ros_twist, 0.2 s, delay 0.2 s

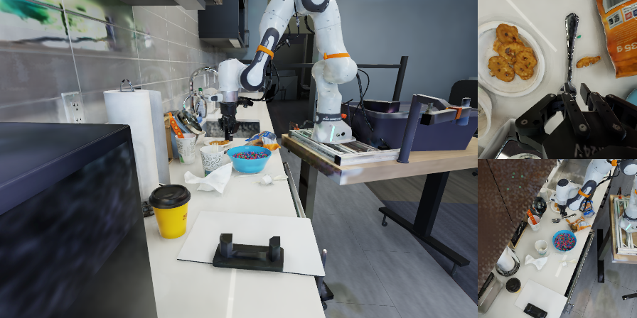R 502 -9 66, 0 2 -100, -44 90 2, 26. Camera 750 1113 380, -24 -91 -34, -97 25 1

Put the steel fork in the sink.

twist: {linear: {x: 0.000, y: 0.000, z: 0.000}, angular: {x: 0.00, y: 0.00, z: 0.00}}
gripper: {position: 0.026}
